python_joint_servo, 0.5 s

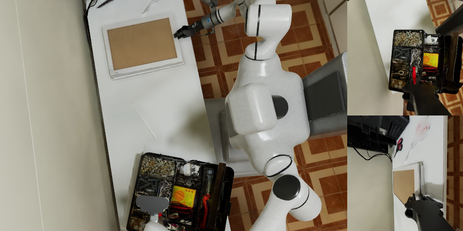R joints -19 89 -147 -33 -143 60 293, 193 -449 38, 84 8 -54, -53 -5 -84, 22. L joints -54 -62 138 74 88 78 -107, 359 311 197, 0 0 -100, -98 21 0, 20. Camera 277 112 1301, -2 -15 -99, -99 12 0
right.servo_j([-0.336, 1.549, -2.570, -0.574, -2.498, 1.055, 5.114])
right.gripper.move(0.022)
left.servo_j([-0.949, -1.079, 2.400, 1.291, 1.543, 1.354, -1.865])
left.gripper.move(0.020)

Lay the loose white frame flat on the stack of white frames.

right.servo_j([-0.346, 1.564, -2.579, -0.526, -2.504, 1.107, 5.126])
right.gripper.move(0.021)
left.gripper.move(0.021)
